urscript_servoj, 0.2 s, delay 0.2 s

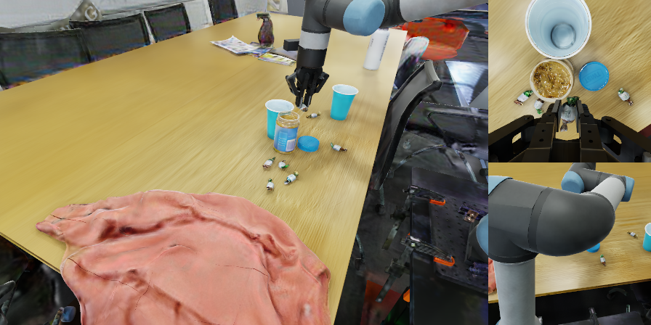R joints -199 -76 99 -113 -90 12, 577 -59 180, 0 1 -100, -53 -85 0, 17. Camera 253 687 536, 46 -66 -60, -80 -60 4
servoj([-3.4787, -1.3210, 1.7257, -1.9692, -1.5657, 0.2169])
rq_move(204)

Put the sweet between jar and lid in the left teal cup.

servoj([-3.4876, -1.0761, 1.4129, -1.9040, -1.5659, 0.2108])
rq_move(254)
